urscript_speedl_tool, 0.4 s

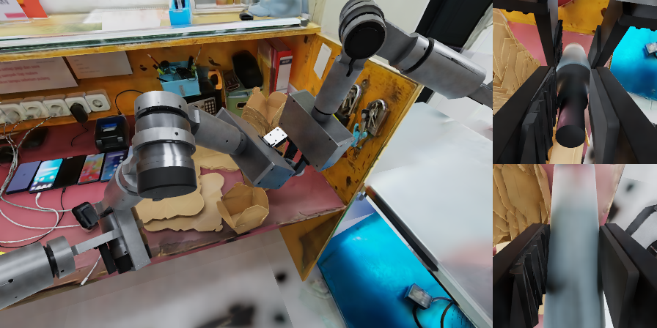R 116 369 366, -13 98 18, 49 22 -84, 29. L 74 322 331, 54 69 48, 56 14 -82, 19. Base. Head 0 45. Camera 610, 0 71 70, 100 -1 0

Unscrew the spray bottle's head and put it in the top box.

speedl(in_tool([0.000, -0.004, -0.001, 0.01, -0.01, 0.02]), a=5) # right
rq_move(181) # right
speedl(in_tool([-0.003, -0.006, -0.003, 0.01, 0.00, -2.12]), a=5) # left
rq_move(238) # left
set_base([0.000, 0.000, 0.000])
set_head([0.00, 0.00])
